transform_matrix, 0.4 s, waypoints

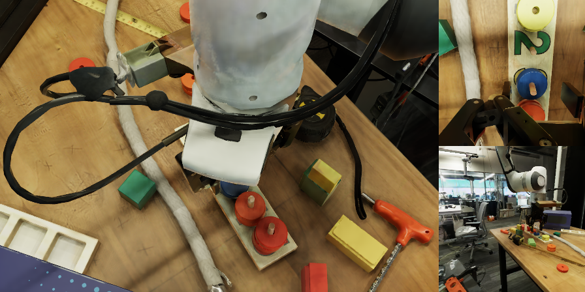R 579 71 43, -1 -2 -100, -94 34 1, 56. Camera 777 203 560, -36 -29 -88, -66 75 2
matrix: -0.336 -0.942 -0.012 0.579 -0.942 0.336 -0.016 0.071 0.020 0.006 -1.000 0.043; gripper: 0.056

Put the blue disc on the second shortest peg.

matrix: -0.319 -0.948 -0.005 0.583 -0.948 0.319 -0.002 0.071 0.003 0.004 -1.000 0.028; gripper: 0.055
